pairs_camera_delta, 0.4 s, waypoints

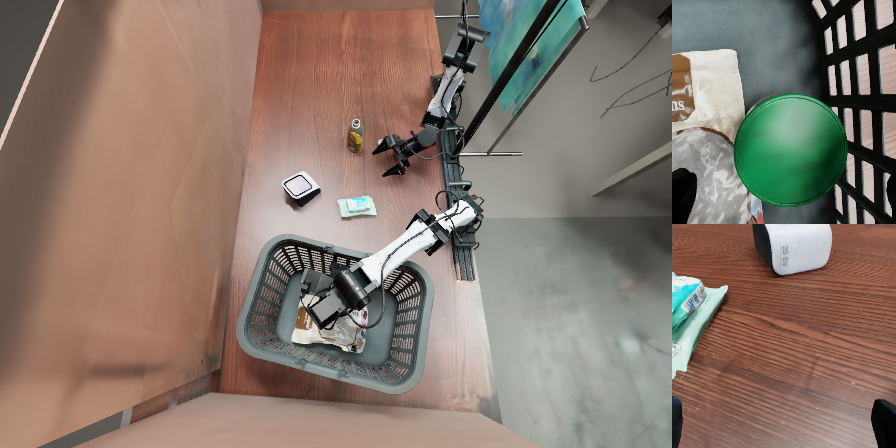R 157 -216 1157, -88 41 25, -32 -89 33, 91. L -18 179 924, -29 11 95, 31 -93 20, 87. Camera 1072, -1 -35 -94

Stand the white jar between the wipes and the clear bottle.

R: position x=+0 y=+0 z=+0 grip=-1 | L: position x=-3 y=+12 z=+48 rotation rx=+1.3 ry=+3.1 rz=+3.5 grip=+1
